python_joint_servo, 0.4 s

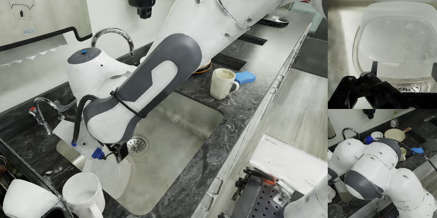R joints 26 26 -5 -115 -3 141 111, 567 208 9, 1 -6 -100, 100 2 1, 79. Camera 205 449 542, 44 -63 -64, -80 -60 5
arm.servo_j([0.445, 0.462, -0.079, -2.004, -0.045, 2.453, 1.937])
arm.gripper.move(0.079)

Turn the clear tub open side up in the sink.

arm.servo_j([0.488, 0.475, -0.061, -1.952, -0.054, 2.396, 2.006])
arm.gripper.move(0.080)
